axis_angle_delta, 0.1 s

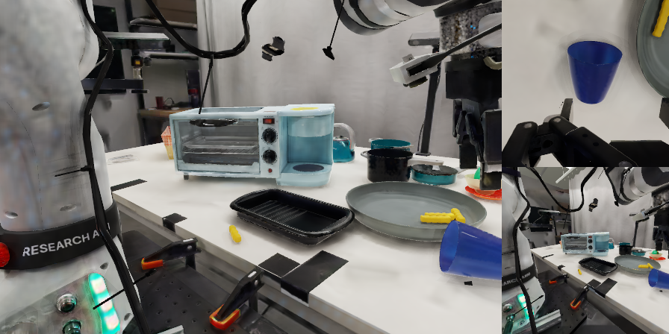R 439 -314 142, 9 -9 -99, 88 48 3, 85. Camera -76 -405 286, 66 70 -26, 72 -69 -4

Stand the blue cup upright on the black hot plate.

position: -0.2 -1.3 -0.9; rotation: -0.49 0.84 -0.22 2.0; gripper: 8.5
